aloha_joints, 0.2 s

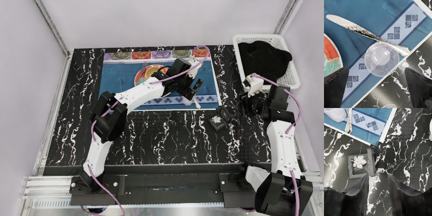R joints -16 57 43 -31 -32 -27, 278 -303 172, 73 35 -59, 43 -90 -1, 26. L joints -45 123 102 -23 -1 -1, 400 -90 124, 52 -49 -70, -69 -72 0, 83. Camera -196 4 982, 50 2 -87, -1 -100 -3
[-0.778, 2.152, 1.778, -0.409, -0.011, -0.015, 0.99, -0.276, 0.998, 0.753, -0.534, -0.566, -0.469, 0.31]

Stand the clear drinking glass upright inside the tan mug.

[-0.786, 2.147, 1.752, -0.363, -0.004, -0.009, 1.00, -0.276, 0.998, 0.753, -0.534, -0.566, -0.469, 0.31]
